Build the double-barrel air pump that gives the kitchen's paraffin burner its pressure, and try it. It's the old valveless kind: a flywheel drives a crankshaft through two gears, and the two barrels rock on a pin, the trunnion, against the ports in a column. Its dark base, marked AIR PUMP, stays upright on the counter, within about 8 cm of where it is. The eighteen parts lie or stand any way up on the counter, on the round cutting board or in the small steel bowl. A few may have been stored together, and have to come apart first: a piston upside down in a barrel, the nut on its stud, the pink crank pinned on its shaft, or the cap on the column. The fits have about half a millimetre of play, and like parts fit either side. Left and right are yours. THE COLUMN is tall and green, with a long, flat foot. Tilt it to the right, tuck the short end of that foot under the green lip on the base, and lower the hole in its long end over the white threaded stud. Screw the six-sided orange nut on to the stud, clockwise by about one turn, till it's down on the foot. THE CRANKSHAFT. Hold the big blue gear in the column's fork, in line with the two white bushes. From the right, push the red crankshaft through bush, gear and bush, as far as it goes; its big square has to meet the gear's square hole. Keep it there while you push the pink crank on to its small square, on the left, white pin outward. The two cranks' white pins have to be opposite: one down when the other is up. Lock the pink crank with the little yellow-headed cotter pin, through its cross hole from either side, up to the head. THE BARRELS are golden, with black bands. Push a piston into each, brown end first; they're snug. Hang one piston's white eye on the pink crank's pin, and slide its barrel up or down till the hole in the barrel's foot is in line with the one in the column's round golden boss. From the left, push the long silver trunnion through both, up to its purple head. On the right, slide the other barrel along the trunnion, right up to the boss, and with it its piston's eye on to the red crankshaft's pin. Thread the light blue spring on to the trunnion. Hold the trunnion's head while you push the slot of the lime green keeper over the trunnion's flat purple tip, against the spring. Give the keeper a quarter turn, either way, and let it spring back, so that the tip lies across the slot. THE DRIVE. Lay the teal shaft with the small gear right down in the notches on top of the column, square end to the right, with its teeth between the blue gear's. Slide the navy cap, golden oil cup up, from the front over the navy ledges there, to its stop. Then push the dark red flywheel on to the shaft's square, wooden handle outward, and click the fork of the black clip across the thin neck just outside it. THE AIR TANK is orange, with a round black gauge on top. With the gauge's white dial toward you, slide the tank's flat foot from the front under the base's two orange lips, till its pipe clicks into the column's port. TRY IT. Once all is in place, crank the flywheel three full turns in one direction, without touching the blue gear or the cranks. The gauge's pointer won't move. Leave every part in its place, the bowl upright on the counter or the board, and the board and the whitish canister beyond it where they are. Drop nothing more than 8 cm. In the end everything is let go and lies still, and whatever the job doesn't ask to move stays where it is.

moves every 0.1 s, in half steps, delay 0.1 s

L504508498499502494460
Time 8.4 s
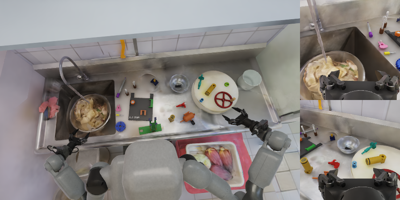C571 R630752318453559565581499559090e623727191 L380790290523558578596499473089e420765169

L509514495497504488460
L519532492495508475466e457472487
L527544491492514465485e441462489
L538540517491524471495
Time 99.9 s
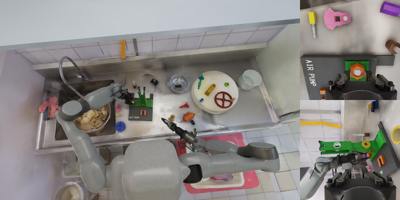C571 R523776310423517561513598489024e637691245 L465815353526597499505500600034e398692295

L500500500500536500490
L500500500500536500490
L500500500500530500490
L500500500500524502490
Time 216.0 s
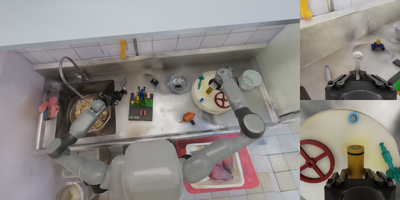C571 R626789376515598516425500566038e627689276 L450797374553550568578503437011e370736248

R404462458483498522490 L502432412510524517491
R395468453481500526490 L526424402514528518491
R389484449481502528490 L556426400517530512491e476464445
R390498447480504530490 L576430404517530508491e485478454
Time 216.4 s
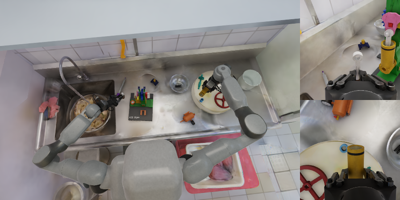C571 R604783365495600501426495567038e626687276 L452781355559551562563520425011e363725237

R394512445478508530490e491488511 L597440411514528502491
R396522445476512529490e490490515 L604444420515528496491
R400526444477512527490 L612452425513528491491
R400530442476514529490 L611458429509526491491
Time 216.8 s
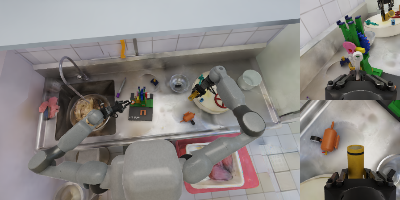C571 R584785355475596490432490573038e625686278 L470771341570545556549527417011e362723233

R400534440472516529490 L619460432506526487491
R400534440471516527490 L621462434506524483491e521552525
R400532440471516525490 L620466438502524480491e529566530
R399530438469516525490 L620466440499524478491
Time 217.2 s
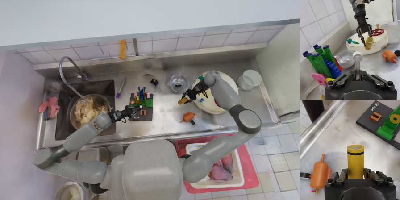C571 R560790343451584476445492583038e623690282 L496762326584533542535526410011e366732238

R399524438467516524490e483514526 L617466449495520475491
R396520439467516524490e483514528 L621470450491518475491
R410514443469512521490 L615484477481510472491
R420508446472510517490 L606498505472502468491e586600538
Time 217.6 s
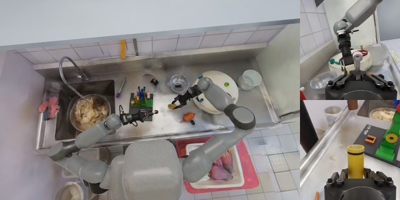C571 R540792332434567466456502590038e621693286 L521754317594518530528514405011e375745246

R444504463480508512490 L556524541472490479491e567582512
R462502477489504509490 L511536562475482487491
R483502490496502504490 L485534559484482496491
R493502495 L484528536490488499491
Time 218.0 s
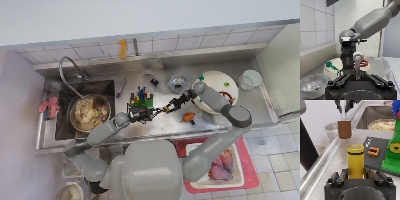C571 R532792327428559463460508591038e619695287 L527759325593513535536495407011e385757249

L490514519494494499490
L495508507
L500504504
L500504502
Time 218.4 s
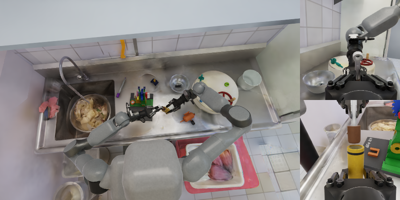C571 R531792327429559463460509591038e619695288 L526761328592513537539493408011e385757249

L500504502
L500504502
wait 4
L498500502502502500491
L496500502
L498506504
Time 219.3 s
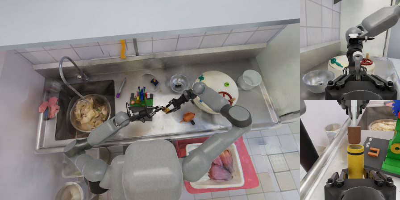C571 R531792327429559463460509591038e619695288 L525761328592513537538493408011e386757249

L502512502
L504510500
L504508498
L504508498
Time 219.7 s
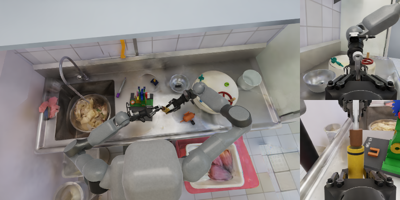C571 R531792327429559463460509591038e619695288 L526762328592513537538493408011e386758249

L504510498
L504510498
L504508500
L504510498
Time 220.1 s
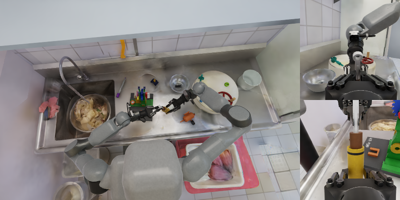C571 R531792327429559463460509591038e619695288 L526764329592513537538493408011e386758249

L504506498
L502504500
hold
hold
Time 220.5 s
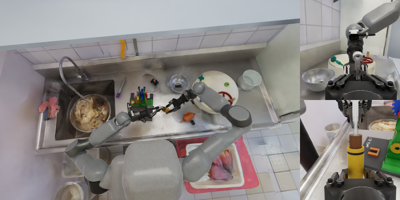C571 R531793327429559463460508591038e619695288 L527765329592513537538493408011e387759249

L504506500502502500491
L506514501502504500490
L508518501
L506518501
L506516501
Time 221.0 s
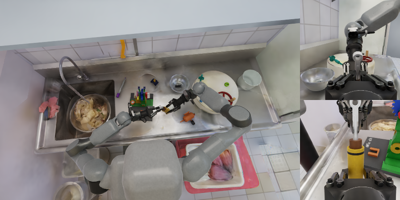C571 R531793327429559463460509591038e619695288 L528768329593513535536494407011e388759250

L504516500
L504518500
L504516500
L504514500
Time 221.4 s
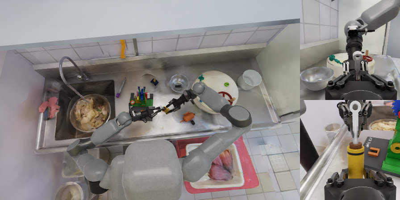C571 R531793327429559463460509591038e619695288 L529769329593513535536494407011e389760250

L502514500
L502512500
L500508500
L500506500
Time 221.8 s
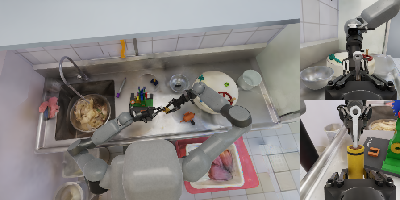C571 R531793327429559463460509591038e619695288 L530771329593513535536494407011e389761250

L500504500
L500504500
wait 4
L498502500500500502515
L498502500500500502515
L500498500500500500512
L500494500
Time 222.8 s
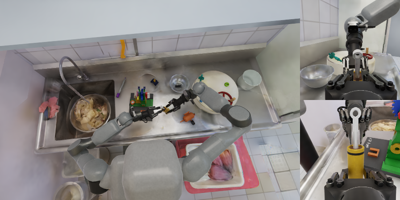C571 R531792327428559463460508591038e619695288 L529772329592514535536494407024e389761250

L500496500
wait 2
L491496495
L481494492
L473494489
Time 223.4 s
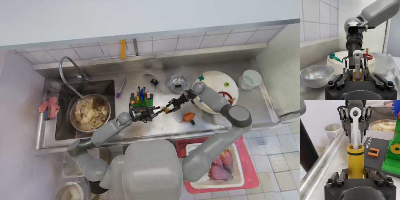C571 R531792327428559463460508591038e619695288 L528772329592514535537494407024e388760249

L473494487
L477496489
L483496490
L485496492
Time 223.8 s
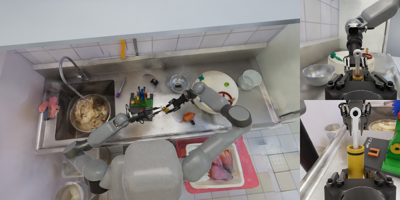C571 R531792327428559463460508591038e619695288 L523771327592514536537494407024e384757246

L489496493
L491498495
L493498493
L491498495
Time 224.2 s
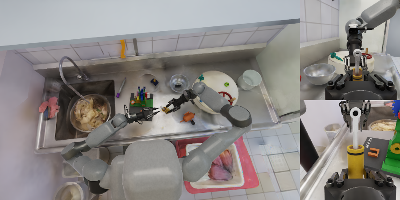C571 R531792327429559463460508591038e619695288 L520771326592514536537494407024e382756244

L491496493
L493498495
L498498496e503506492
Le505508495
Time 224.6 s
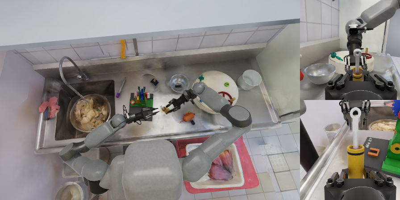C571 R531792327429559463460508591038e619695288 L519770325592514536537494407024e381755243

hold
hold
hold
L491508495498502502517
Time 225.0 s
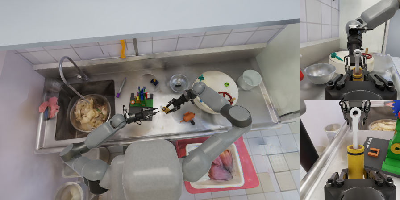C571 R531792327429559463460509591038e619695288 L519770325593513536537494407024e381755242

L479516491493502505517
L449534488486500512512
L427542483482500516500
L403548488478496519500
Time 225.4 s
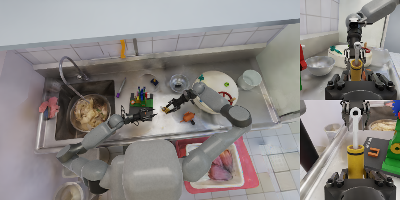C571 R531792327429559463460509591038e619695288 L512775323592521533536489407040e378752240

L390546495475492521500
L382540512477484523500e463454453
L382532524481478524500e471460456
L387526537484472520500
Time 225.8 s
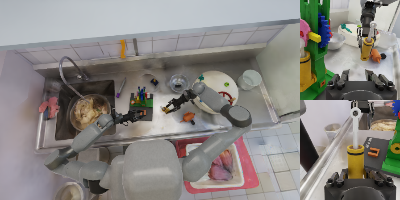C571 R531792327429559463460509591038e619695288 L490785323584541535546480413040e369741232

L388526547485468520500
L393526556487468521500
L394528562489466521500
L397532570492466519500
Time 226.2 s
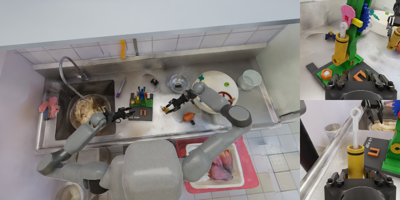C571 R531792327429559463460509591038e619695288 L468791332568557547566480428040e366735228

L399536573494466519500
L404544579494466517500
L410548582496468518500e510512533
L413556584498468518500e513514542
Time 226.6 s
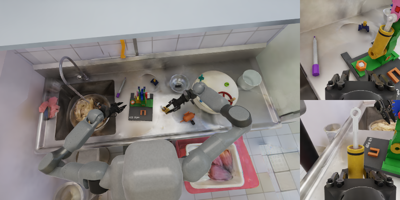C571 R531792327429559463460509591038e619695288 L446800349544568559585488449040e368738232

L416564583498470518500
L429566572498474514500
L433562569500476514500
L454544547499484510500e512504536
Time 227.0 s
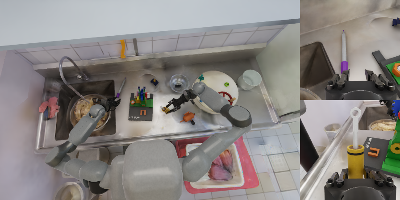C571 R531792327429559463460509591038e619695288 L432811364525572565594499466040e371742239

L470530529499490506500e500488530
L480512516502494504500
L492508503
hold
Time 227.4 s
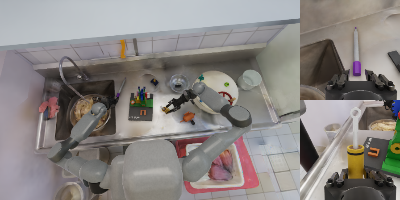C571 R531792327429559463460509591038e619695288 L428815368520572566596501471040e372742243

hold
hold
L501510506
L503518512498500498500
L505526523
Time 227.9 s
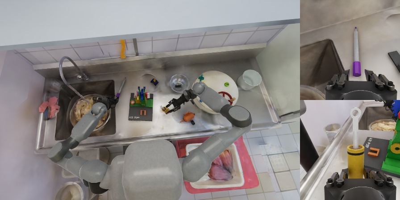C571 R531792327429559463460509591038e619695288 L429817369521572566595500470040e373743245

L502530530e510496535
L503528525e506490535
L498522518
L499510512500500500460
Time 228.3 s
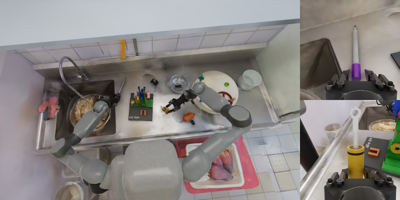C571 R531792327429559463460509591038e619695288 L430822374520572566596500471040e375743250

L499504506500500500460
L494500501500498500472
L496500502500500500479
L498500500500500500479
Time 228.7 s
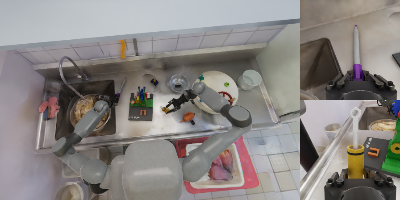C571 R531792327429559463460509591038e619695288 L431822374521572566596499471022e375743251

L498500500500500500479
L498488500
L500476500
L500456502
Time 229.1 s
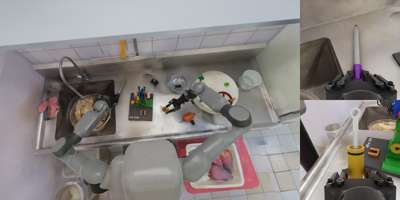C571 R531792327429559463460509591038e619695288 L430821374521573565596499471022e374742251

L504440504e481462506
L503446506e483460510
L505458505
L506480501
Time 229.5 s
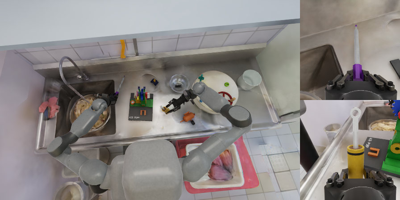C571 R531792327429559463460509591038e619695288 L430813374521573566596499471022e372737251

L504490500
L502496500
L502496502
L504496502
L504496502
L504496502
L502496502
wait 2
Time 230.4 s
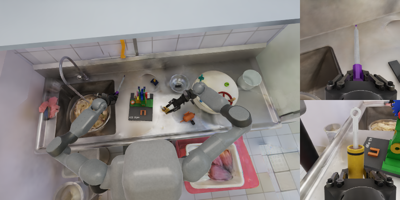C571 R531792327429559463460509591038e619695288 L430811374521573566596499471022e371736251

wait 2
L498498496502506500490
L497496492504512498490
L484494478511528495490
L479492469515540494490e470454466
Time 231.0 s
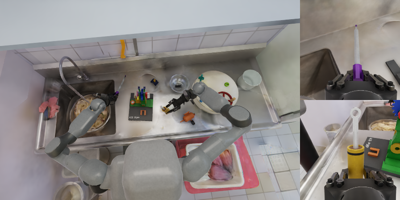C571 R531792327429559463460509591038e619695288 L432809373532568566591498459022e369733248

L462496463518550500490e472456466
L468492464524560503490
L464494464523562509490
L460496465522560515490
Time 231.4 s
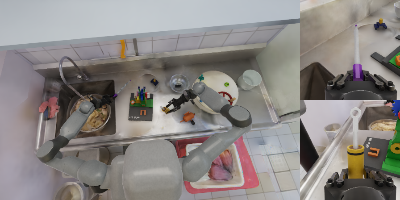C571 R531792327429559463460509591038e619695288 L429806366555559559570506428022e366727244

L465492472524560521490
L465492474523560525490
L473490477521558525490e510506521
L472490479519554524490e509508523
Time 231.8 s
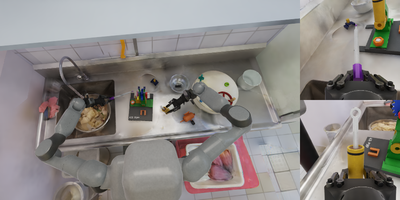C571 R531792327429559463460509591038e619695288 L423804357570561536522530407022e366725247

L488492486514540516490
L501494490511528511490
L517498494505514507490
L525500497
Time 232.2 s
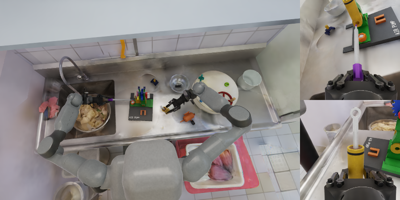C571 R531792327429559463460509591038e619695288 L423802355571565526499539408022e367726250

L520502498
L508502497
L498504498
L498504498
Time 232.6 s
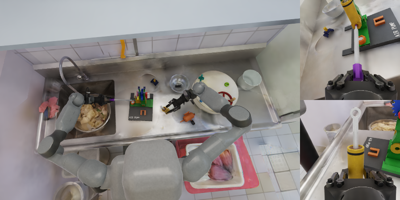C571 R531792327429559463460509591038e619695288 L426802355572565526497539408022e367726251

L498504498
L498504498
L498504500
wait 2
L498504500
L496506500
L496506500
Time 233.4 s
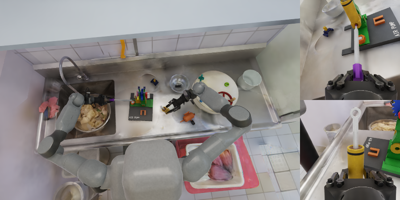C571 R531792327429559463460509591038e619695288 L426803355571565525497539408022e367726250

L498502500
hold
hold
L506500501
L510500499
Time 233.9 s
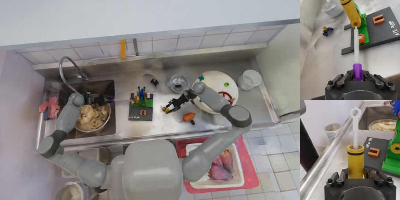C571 R531792327429559463460509591038e619695288 L425803355571565526498539408022e367726250

L516500498
L516500498
L516500498
L514500500
